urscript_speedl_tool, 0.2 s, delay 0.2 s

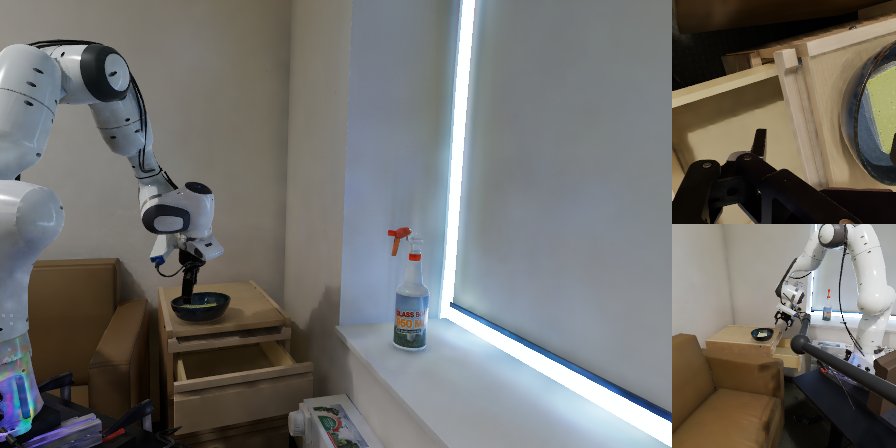R -416 364 1307, -18 91 36, -11 -38 92, 90. Camera 498, 0 11 99, 100 -3 0

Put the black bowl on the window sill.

speedl(in_tool([0.037, 0.049, 0.019, 0.01, -0.20, 0.24]), a=5)
rq_move(1)
